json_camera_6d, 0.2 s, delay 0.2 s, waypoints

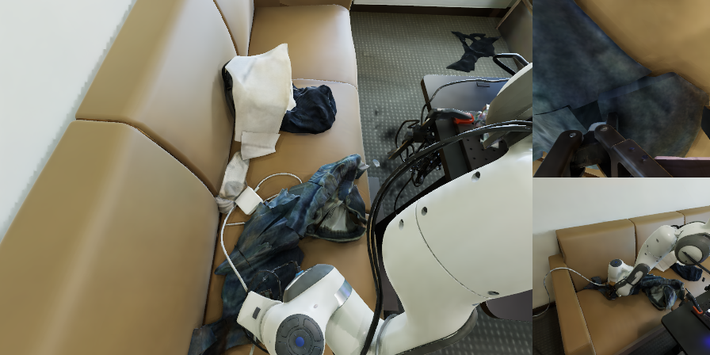R 10 378 659, -10 43 90, 30 87 -39, 76. Camera 789, -1 -45 -89
{"arm": {"position": [0.010, 0.378, 0.659], "rotation": [0.948, -0.228, 0.220, 0.300, 0.872, -0.388], "gripper": 0.076}}

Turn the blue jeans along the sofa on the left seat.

{"arm": {"position": [0.013, 0.374, 0.664], "rotation": [0.947, -0.232, 0.223, 0.304, 0.873, -0.380], "gripper": 0.035}}
